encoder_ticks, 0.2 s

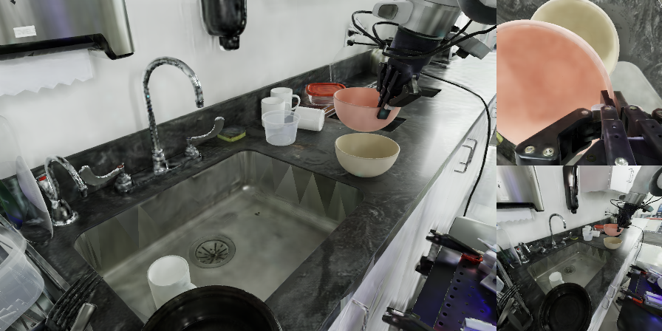R joints 5 -44 -22 -167 -20 139 -51, 356 -88 331, 26 -4 -97, -73 65 -22, 4. Camera 143 570 566, 58 -65 -49, -76 -65 -3
2100,1548,1796,154,1821,3625,1469,4

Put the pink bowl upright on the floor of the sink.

2098,1535,1798,144,1819,3621,1472,1
